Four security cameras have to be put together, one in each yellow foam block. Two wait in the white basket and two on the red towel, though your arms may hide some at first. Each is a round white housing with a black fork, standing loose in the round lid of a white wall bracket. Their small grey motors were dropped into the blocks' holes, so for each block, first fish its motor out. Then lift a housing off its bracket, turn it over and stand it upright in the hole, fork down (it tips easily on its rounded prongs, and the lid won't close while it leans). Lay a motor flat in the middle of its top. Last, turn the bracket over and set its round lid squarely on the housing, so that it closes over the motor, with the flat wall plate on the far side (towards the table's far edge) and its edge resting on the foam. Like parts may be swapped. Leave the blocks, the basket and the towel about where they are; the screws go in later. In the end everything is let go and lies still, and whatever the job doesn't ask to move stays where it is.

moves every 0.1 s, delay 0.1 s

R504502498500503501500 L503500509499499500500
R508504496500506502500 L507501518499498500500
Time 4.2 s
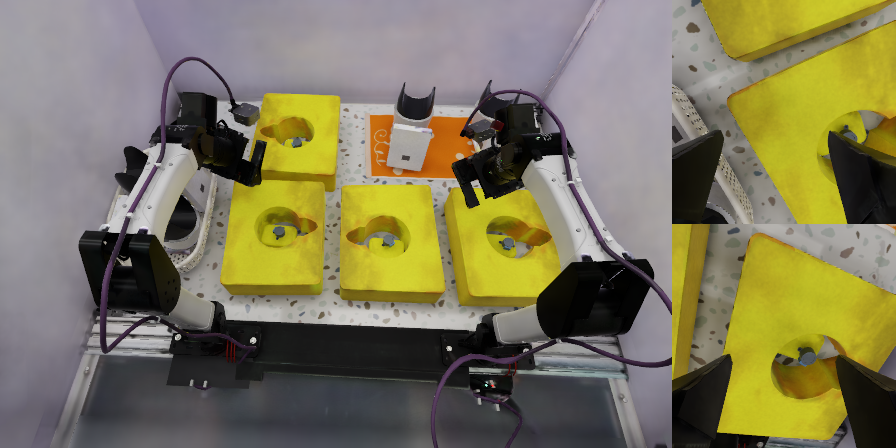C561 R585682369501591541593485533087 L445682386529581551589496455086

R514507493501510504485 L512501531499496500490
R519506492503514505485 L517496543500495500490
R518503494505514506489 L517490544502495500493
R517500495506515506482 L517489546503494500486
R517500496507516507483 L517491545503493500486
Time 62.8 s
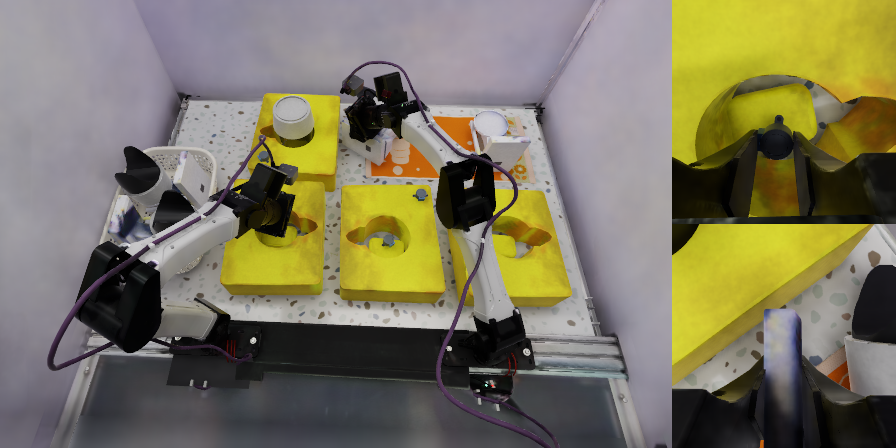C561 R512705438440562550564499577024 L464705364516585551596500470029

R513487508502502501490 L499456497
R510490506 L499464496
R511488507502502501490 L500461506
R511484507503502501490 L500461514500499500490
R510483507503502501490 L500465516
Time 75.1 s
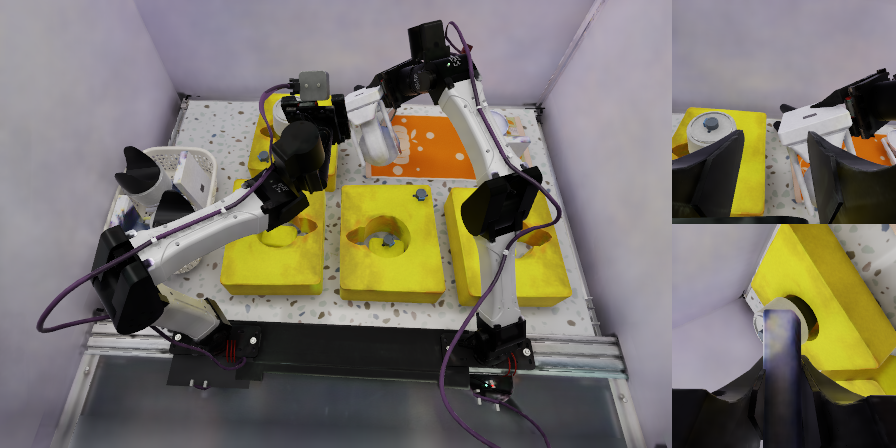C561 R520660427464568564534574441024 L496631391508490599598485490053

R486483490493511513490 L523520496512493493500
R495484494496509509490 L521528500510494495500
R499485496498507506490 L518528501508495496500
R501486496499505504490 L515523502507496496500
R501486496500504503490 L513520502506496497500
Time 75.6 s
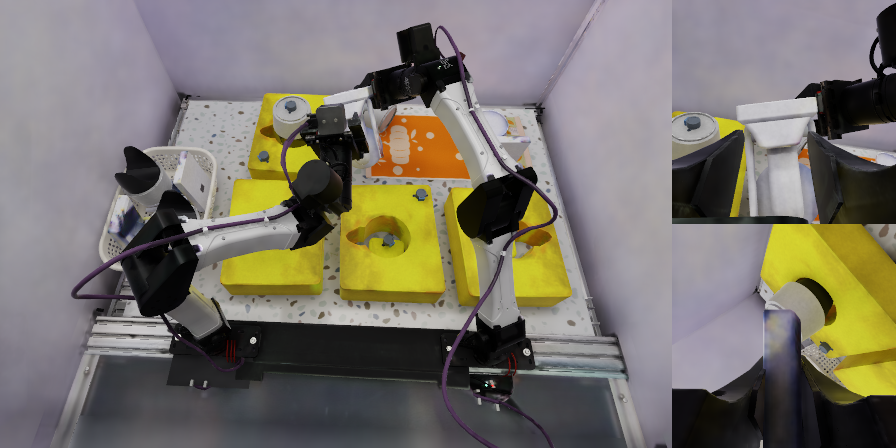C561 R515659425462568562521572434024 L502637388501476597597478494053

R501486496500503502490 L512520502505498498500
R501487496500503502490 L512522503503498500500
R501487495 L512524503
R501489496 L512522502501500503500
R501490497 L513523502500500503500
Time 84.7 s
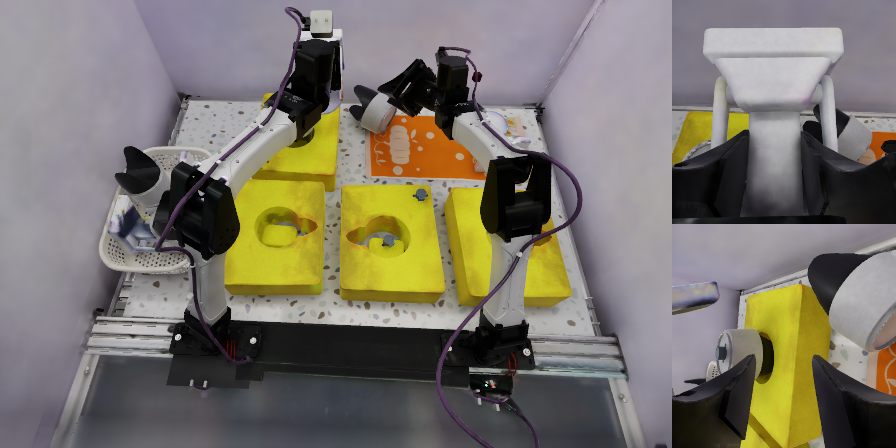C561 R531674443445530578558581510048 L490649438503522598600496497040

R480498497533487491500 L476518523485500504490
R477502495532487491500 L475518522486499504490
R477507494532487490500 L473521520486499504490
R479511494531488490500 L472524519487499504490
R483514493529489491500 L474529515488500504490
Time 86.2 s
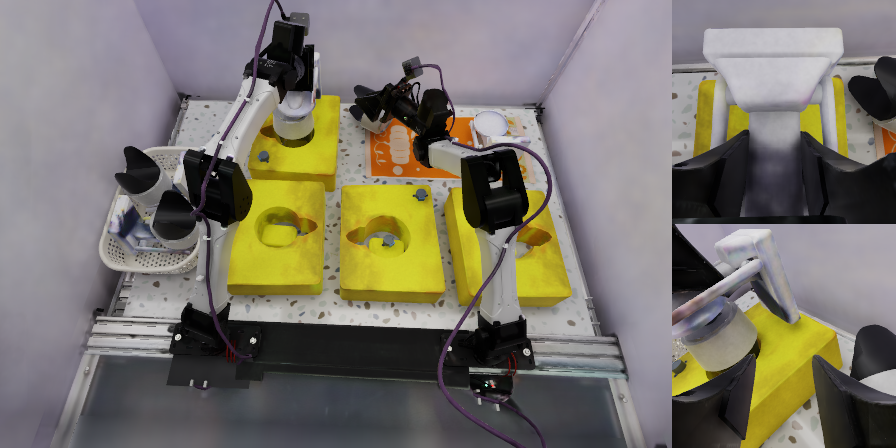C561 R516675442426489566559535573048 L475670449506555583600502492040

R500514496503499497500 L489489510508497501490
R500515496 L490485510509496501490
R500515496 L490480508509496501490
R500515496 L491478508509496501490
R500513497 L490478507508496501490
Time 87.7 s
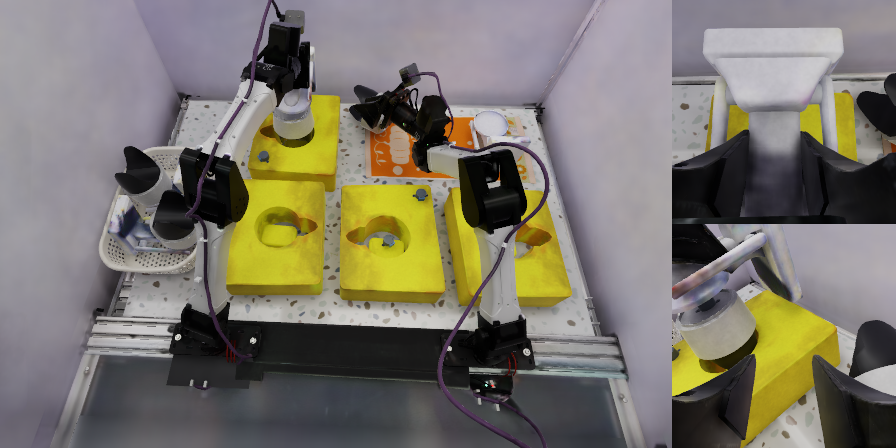C561 R516679440424488564559530575048 L472668452503549587600503495040

L501506499
L501505499
L501504499
L501503499
L501502500
L501502500
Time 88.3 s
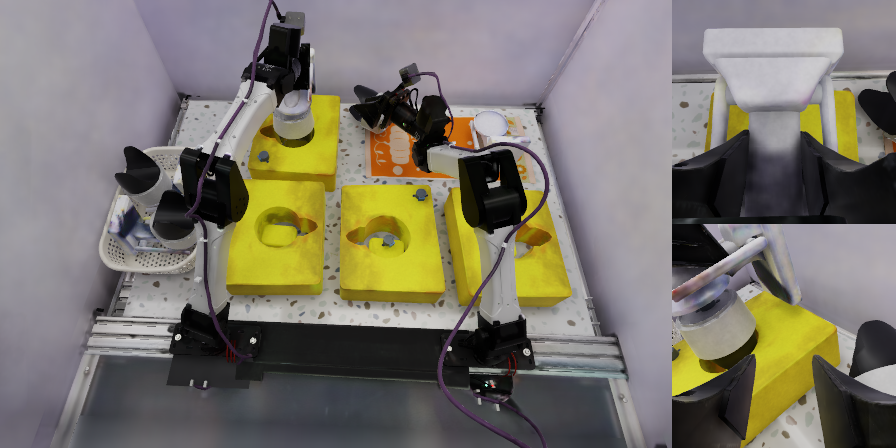C561 R516679440424488564559530575048 L472669452503550587600503495040

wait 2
L500503499
L499504499
L497506498501500499490
L496502498
L496496499504500498490
L498488501506500498490
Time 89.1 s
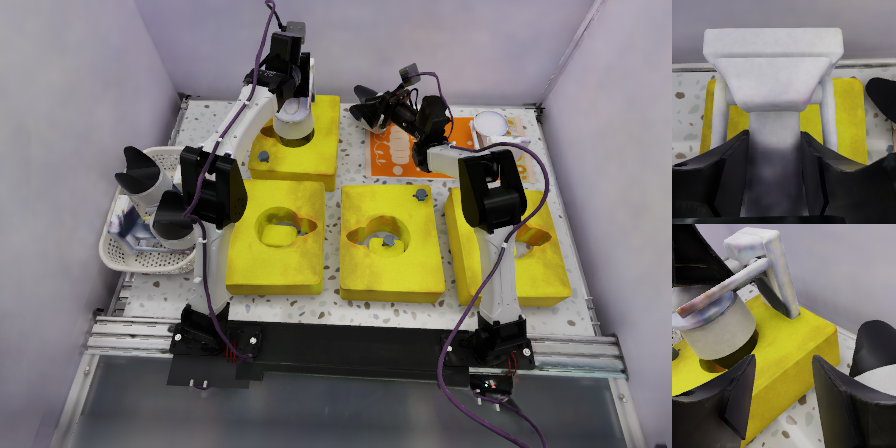C561 R516679440424489564559530575048 L471674450502552585600504495040

L499490502505500498490
L500491502505501499490
L500491503504501499490
L500491502503501499490
L500491501
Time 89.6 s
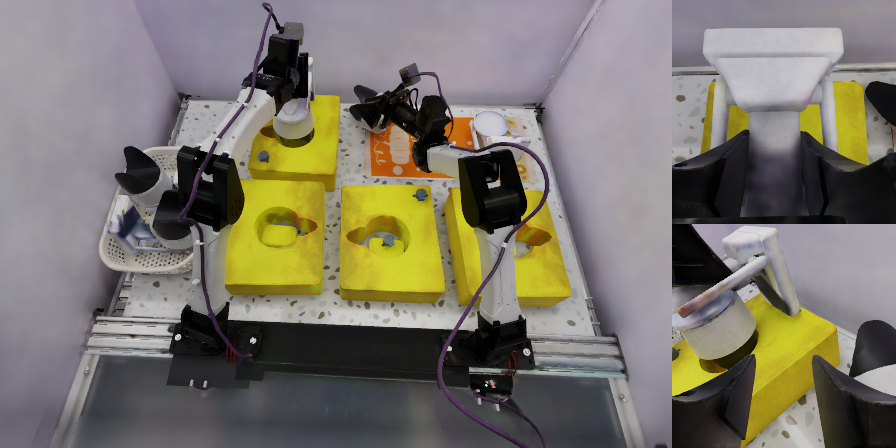C561 R516679440424489564559530575048 L471674450503550586600503495040

L500491501
L500491501
L500491501
L500491501
L500492501
L500494501
L500497501
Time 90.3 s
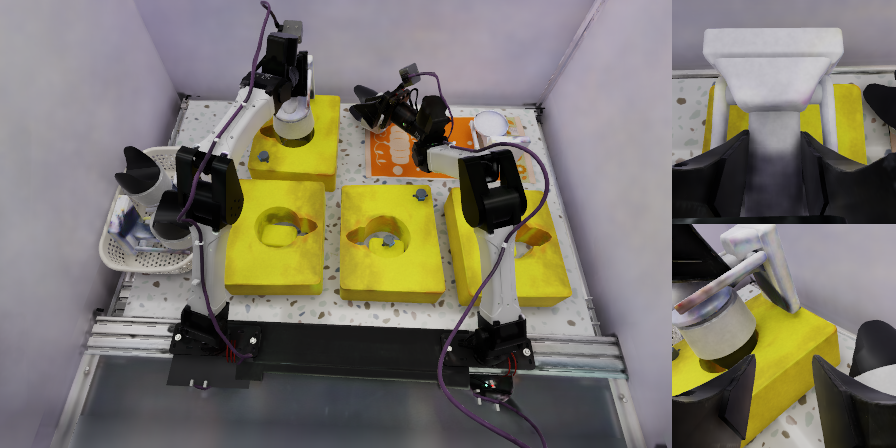C561 R516679440424489564559530575048 L471672450504549587600503494040

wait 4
L500499501
L500501502
L501503502
L501504502
L501506502499500500490
L501508502
L501511502
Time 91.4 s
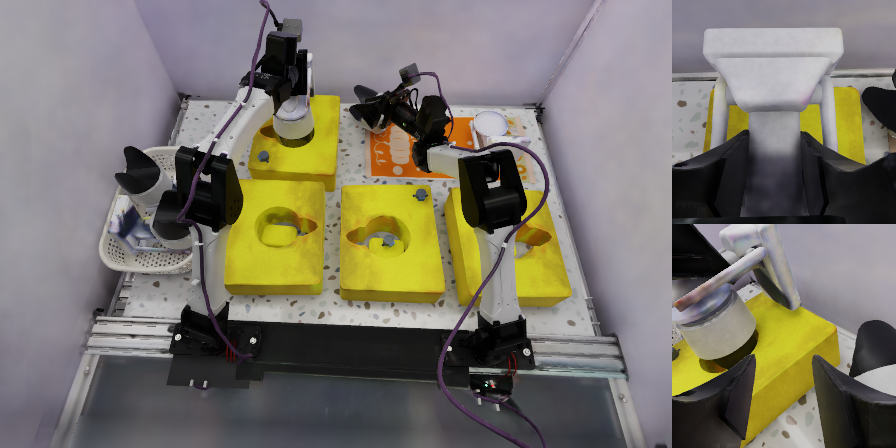C561 R516679440424489564559530575048 L471672451504548588600502494040

L501512502
L501514502497500501490
L501516502497500501490
L501518502496500501490
L501518502496500501490
L501518502496500501490
L501518502496500501490
L501518502496500501490
L501517502496500501490
L501517502497500501490
L501515500497500501490
L500510499
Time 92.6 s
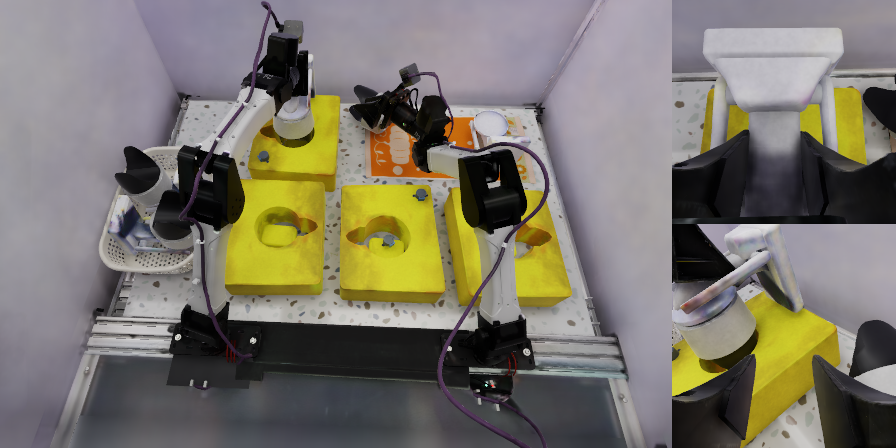C561 R516679440424489564559530575048 L471674452504549587600502494040

L500507499
L500507499
L500507499
L500507499
L500507499
L500506499
L500506499
L500506499
L500506498
L500505499
L500505499
L500505499
L500504499
L500503499
L500502499
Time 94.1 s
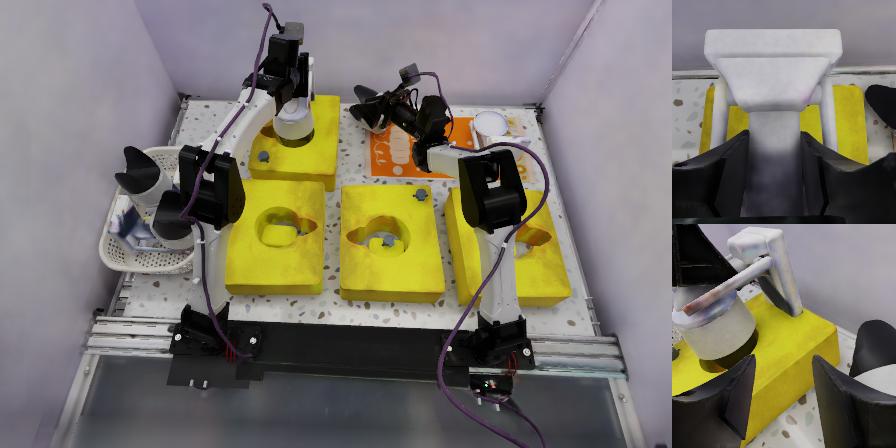C561 R516679440424489564559530575048 L471675452504549587600503494040

L500502499
L499502499
L499502499
L499502499
L500502499
L500502499
L500502499
L499502499
L499502499
L499502499499500500514
L500502498499500500506
L500501498499500500505
L500497500
L501492501
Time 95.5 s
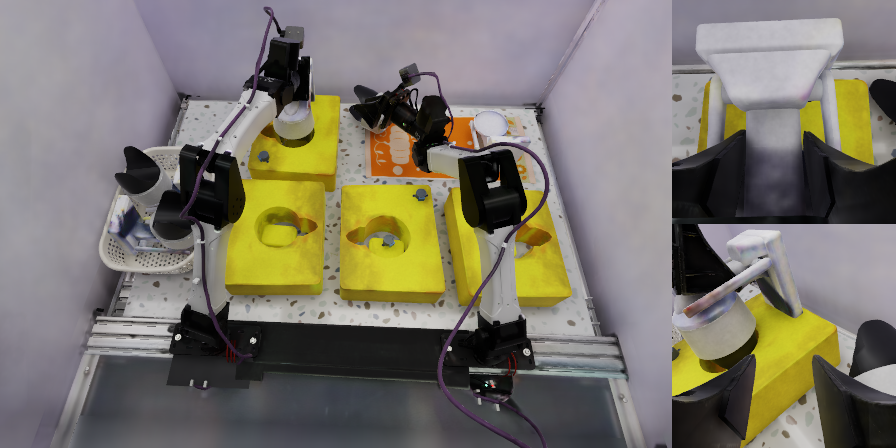C561 R516679440424489564559530575048 L471677451503551586600503494046

L501492501
L501492501
L501488501
L501483500503500499500
L501477500505500499500
L501472500506500498500
L500462499508500498500
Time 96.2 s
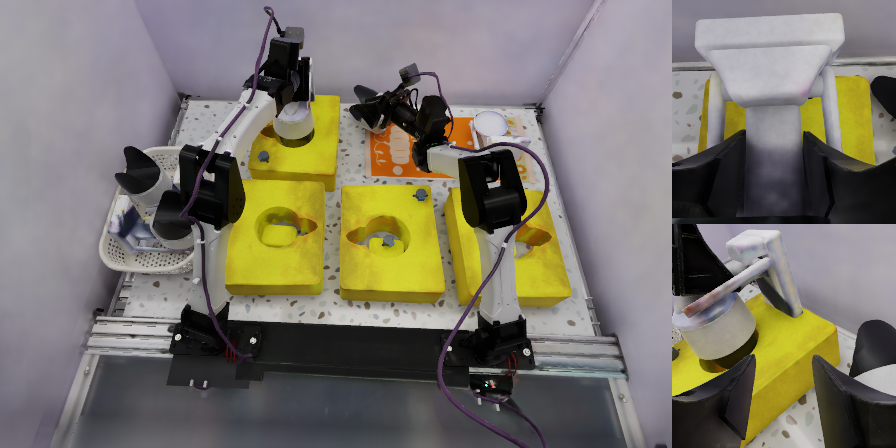C561 R516679440424489564559530575048 L471678451503552585600504494045

L500451497510500497500
L500441494512500497500
L500431492514500496500
L498423490515500496500
L498422488515500496500
L487430484513494495500
L477438480510488495500
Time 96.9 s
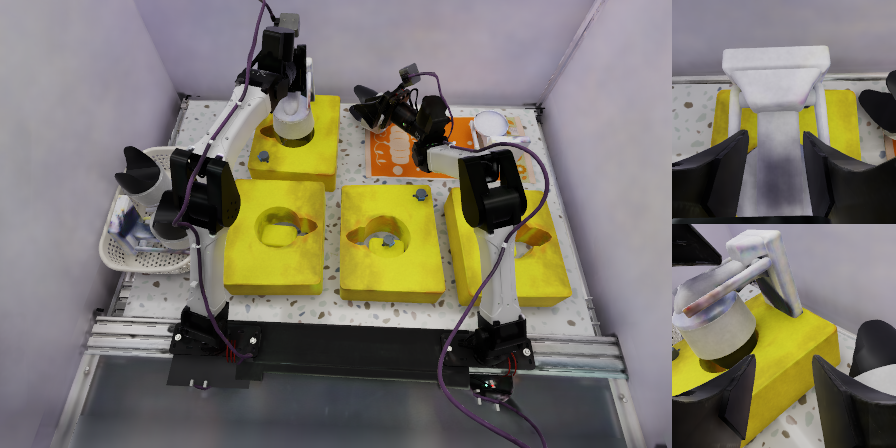C561 R516679440424489564559530575048 L470665449504546589600502495045

L464452476506481494500
L455465474503477494500
L461476478501480495500
L456487478499478496500
L455494476498476496500
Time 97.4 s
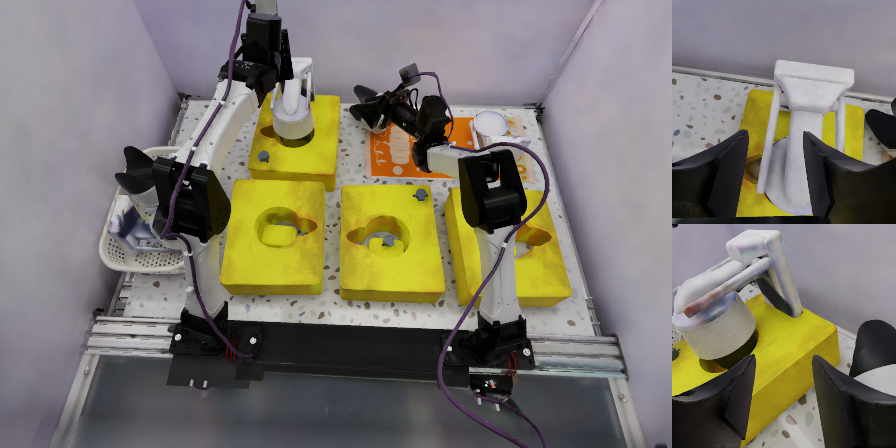C561 R516679440424489564559530575048 L460655444490543590599497513045

L462493478499480496500
L458492475499478496500
L455489473500477496500
L460488475501479497500
L458489473501478497495
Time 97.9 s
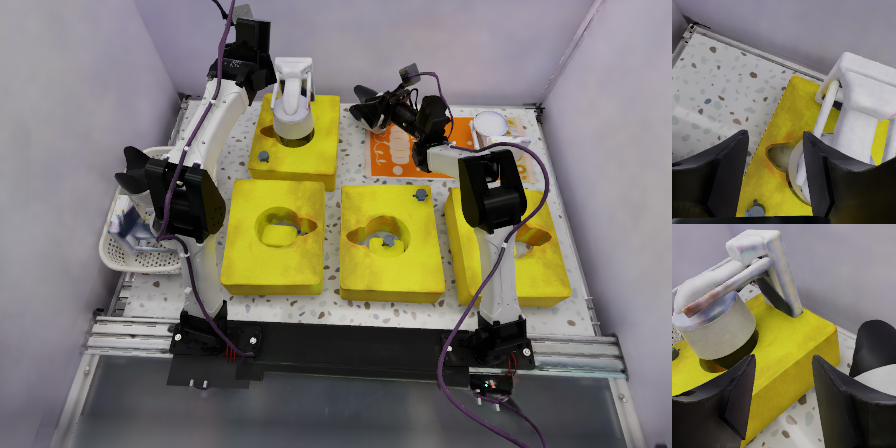C561 R516679440424489564559530575048 L447658439471549582593496535045

L456491472500477498495
L461492474500479498500
L458494471500478498500
L456494470501477498500
L461492472501479498500
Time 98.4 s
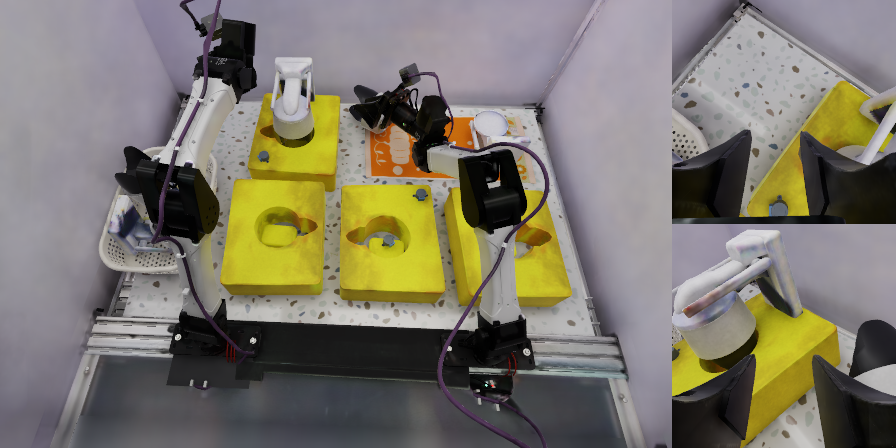C561 R516679440424489564559530575048 L433661433454553571583496556041

L458493470501477499500
L457494468501476499500
L462492471501478500500
L460493469501478500500
L458494469501477501500
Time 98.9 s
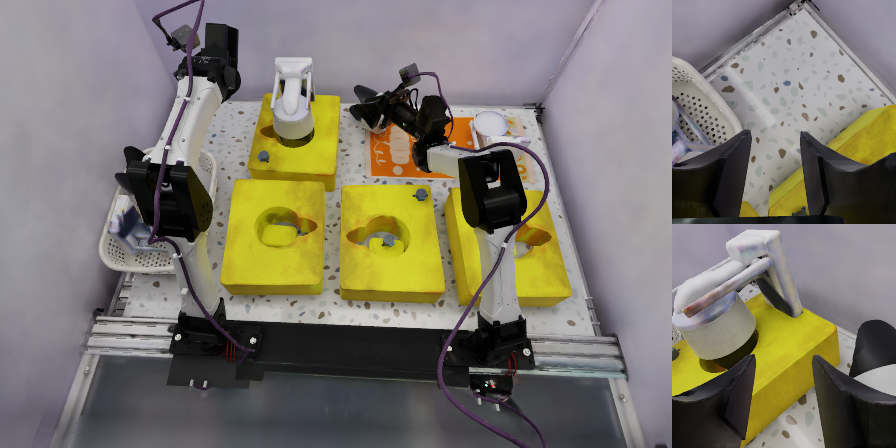C561 R516679440424489564559530575048 L419664425440557556567497574041

L462493472502479501500
L459495470502477501500
L458497470501477502500
L462498472501478502500
L460500471500478502500
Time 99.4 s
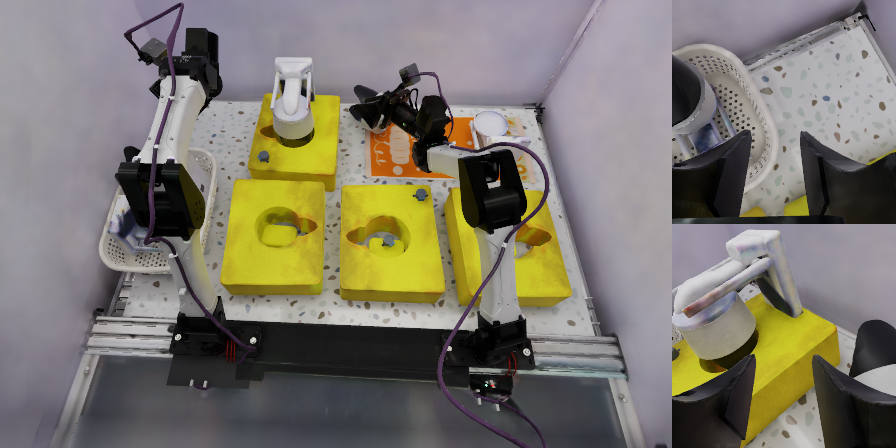C561 R516679440424489564559530575048 L405667417429559540547498588041

L462502473500478502500
L463504474500479503500
L467504476499481503500
L472503479499484503500
L477501482499486503500
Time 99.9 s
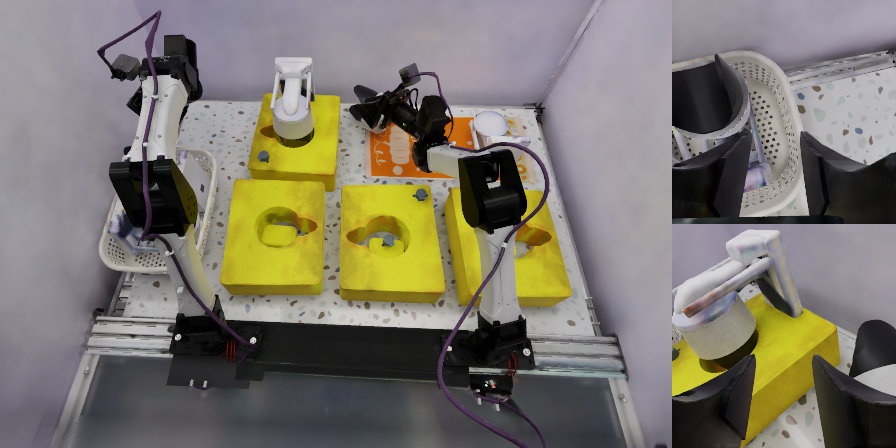C561 R516679440424489564559530575048 L393670410423560522526498596041

L481499485500488504500
L484497487500490504500
L486496488500492504500
L486496489500493504500
L486496489499493504500
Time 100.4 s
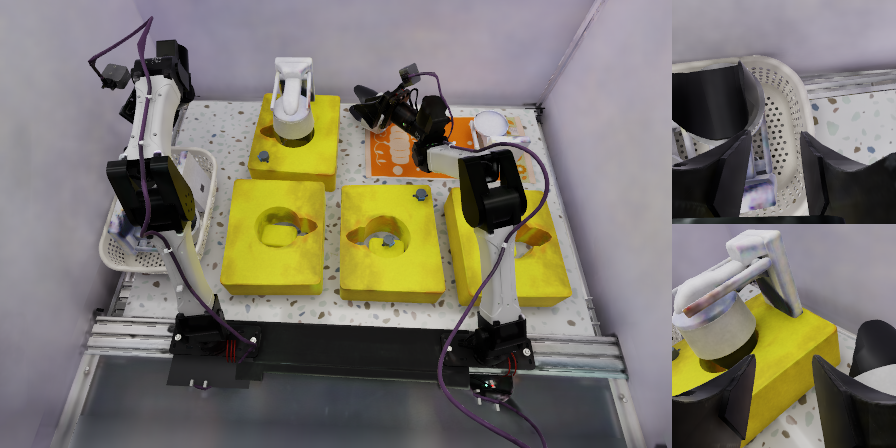C561 R516679440424489564559530575048 L388672406421560514516498599041

L486498489499493504500
L486499489498493504500
L488497491498494504500
L491496492498495504500
L493494494499496504500
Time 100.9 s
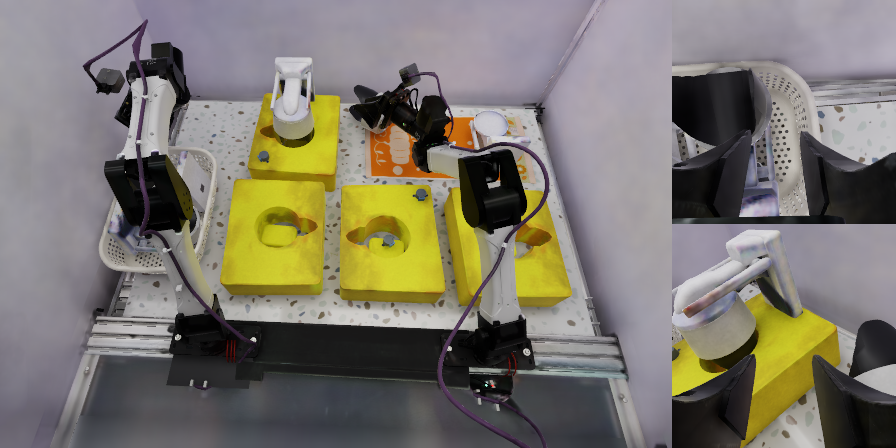C561 R516679440424489564559530575048 L385674405421561510512499599041

L494492494499497505500
L494491494500497505500
L494491494500497505500
L495492495500498504500
L496493496
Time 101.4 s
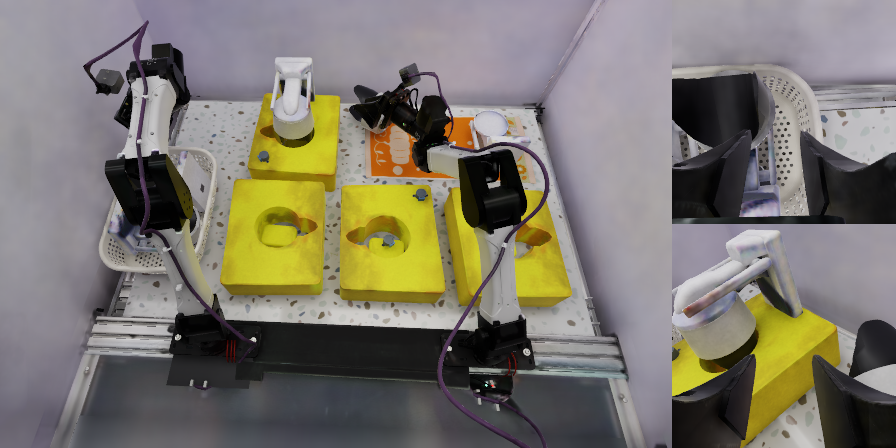C561 R516679440424489564559530575048 L384674404419559508510500600041

L498494498
L499495498
L499496499
L500498500
L500498500
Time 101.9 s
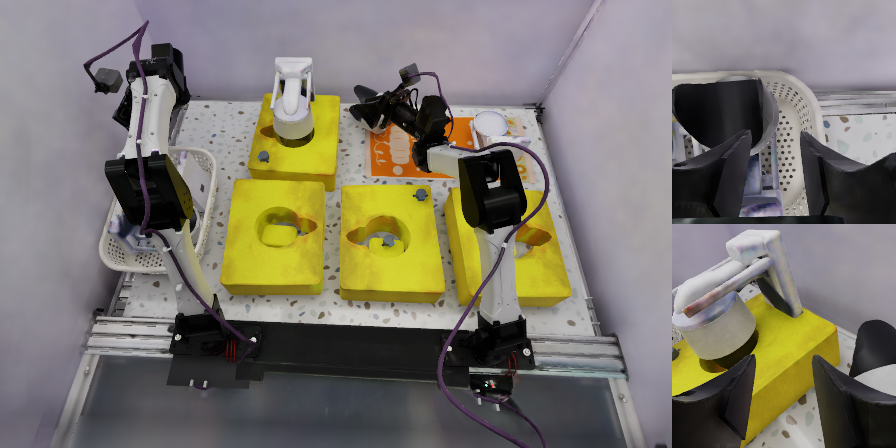C561 R516679440424489564559530575048 L384673404418557507509500600041

L500498500
L501498500
L501498500
L501498500
L501498500
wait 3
L494500496500499500500
L488502492500498500500
L482511492499497499500
L480519493
L483524497
L488527501
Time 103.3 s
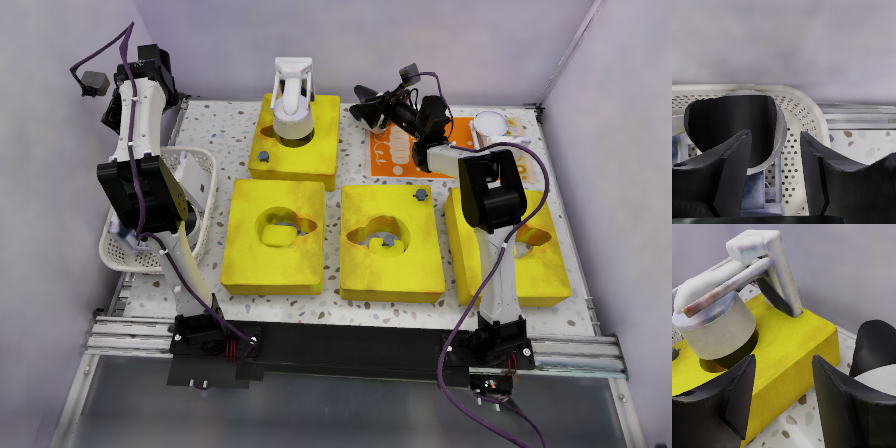C561 R516679440424489564559530575048 L378673401418556504504499600041

L492523504
L495519505
L496516505
L498513504
L498513503
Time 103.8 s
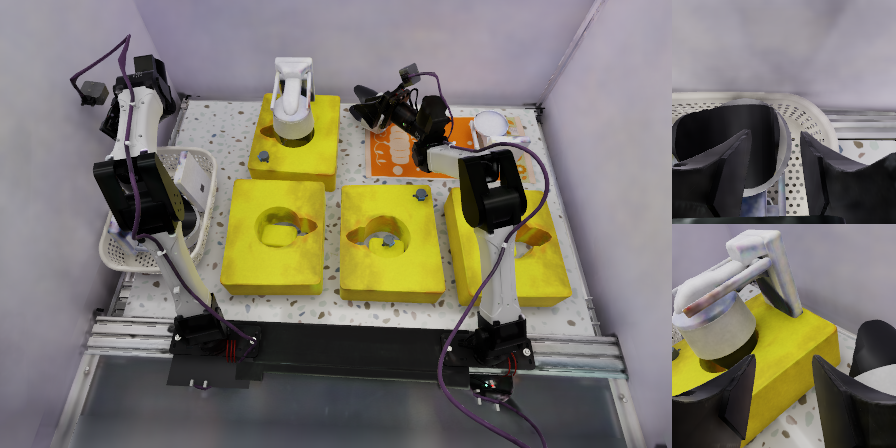C561 R516679440424489564559530575048 L374678401417556503504500600041

L498515502
L497516501
L497516501
L499514502
L501512502
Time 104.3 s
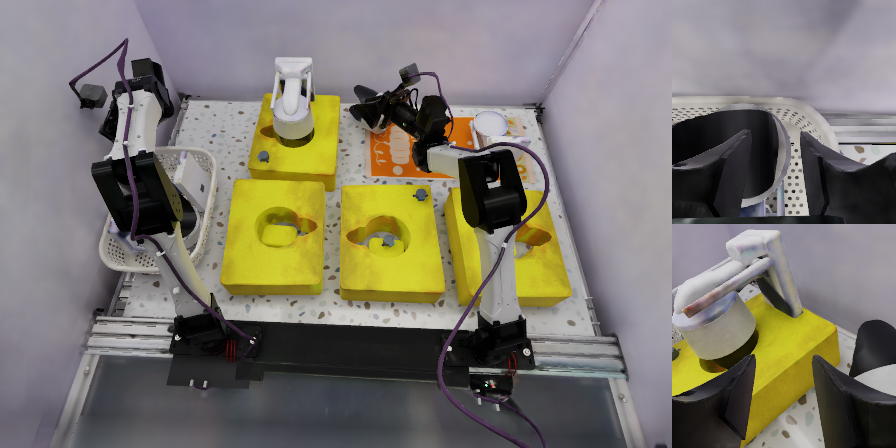C561 R516679440424489564559530575048 L372680401417556503504500600041

L502510502
L502511501
L503510501
L503511501
L502509501
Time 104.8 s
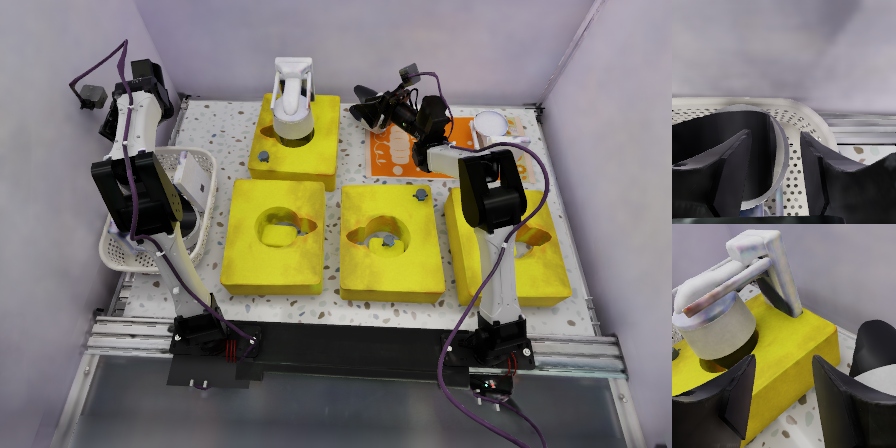C561 R516679440424489564559530575048 L372681401417556504504500600041

L502506501
L501503501
L500502500
hold
hold
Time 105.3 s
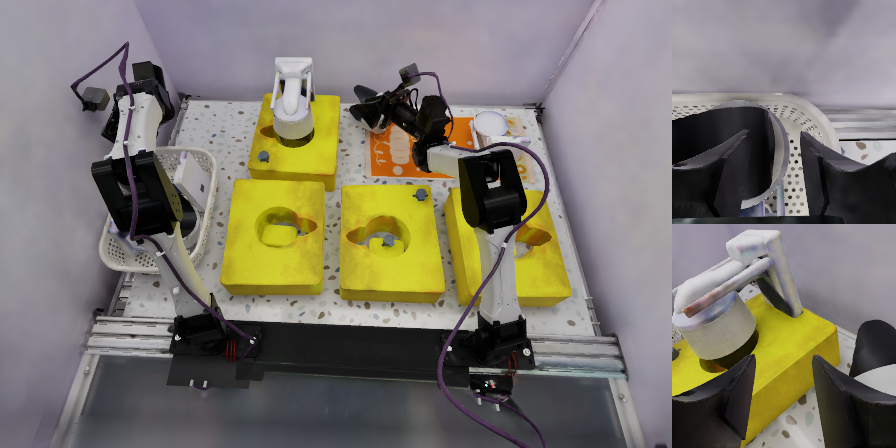C561 R516679440424489564559530575048 L373683401418558505506500600041

hold
hold
R499499500499500501500 L500500500500499501460
R499498499497499501500 L500500500500500501460
R498496497494499502500 L499500500500500501474
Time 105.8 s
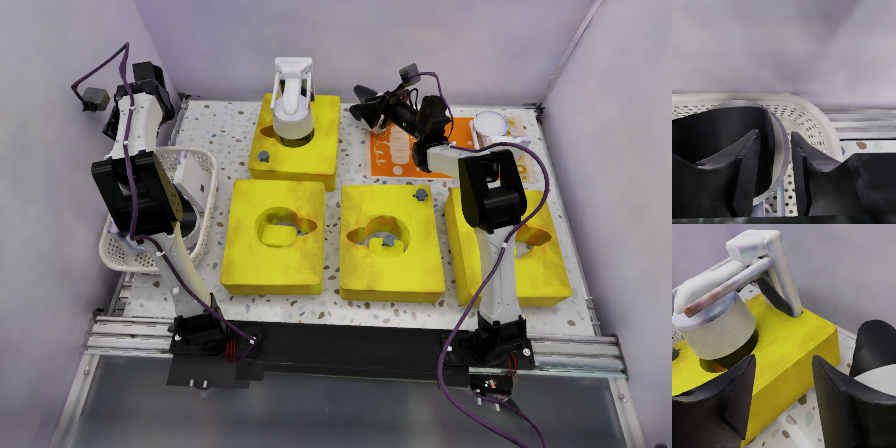C561 R516679440424489564559530575048 L373683401418558505506500600018

R498495496492499503500 L500500499500500500491
R497490494489498504500 L500500499499500500491
R496486492487498504500 L500500499499500500491
R495483490485498505500 L502493500501500501491
R494483488483497505500 L505487500503501501491
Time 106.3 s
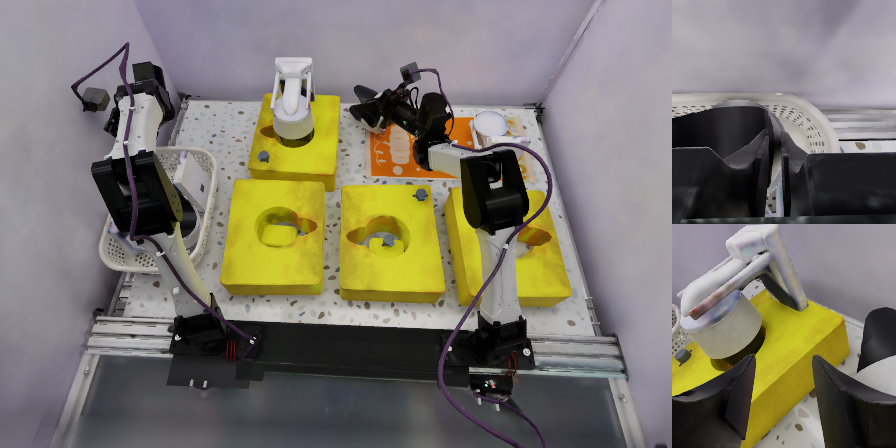C561 R516678439424493565557540571048 L372683401418558505506500600009

R494484487482497506495 L509477501505502502491
R493487486481497506495 L511468501507502503491
R492488486481497506494 L510455498511502504491
R491488486481497506500 L510448496512502504491
R491489488485497504500 L508455495511501504491
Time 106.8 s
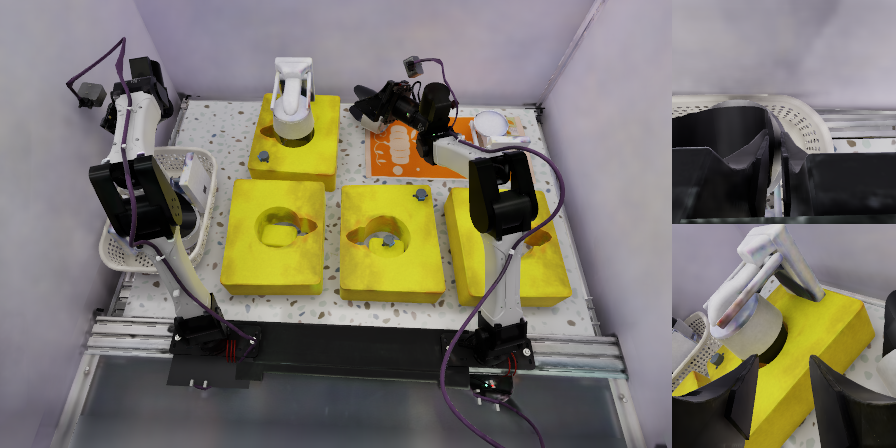C561 R515674435424501565553558562043 L374676401418556509507494600009

R491487488486497504500 L508455502512502502491
R492484488487497505500 L509457511513502501491
R492481490490497505500 L509463515512503500491
R492478489489497505495 L514458525518504499491
R492476488489497505495 L517460531522505498491
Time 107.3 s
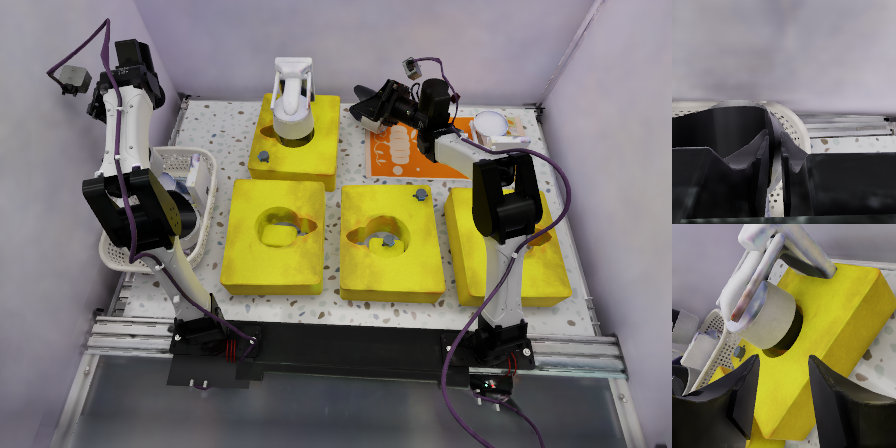C561 R514675432423509563550571550041 L375663401417553517509482598009

R492478489491497505500 L516466528520505498491
R492477488489497505500 L520464532524505498491
R491477487488497506500 L523459536529506497491
R492480489490498505500 L520459532527505498491
R492479487490497505495 L527455533530506496491
